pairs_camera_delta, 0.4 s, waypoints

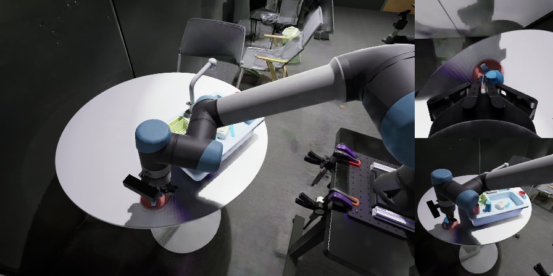R -154 173 660, -13 63 76, -89 -41 19, 5. Camera 658, 0 -67 -74

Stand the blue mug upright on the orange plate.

position x=+1 y=+3 z=+2 grip=+19
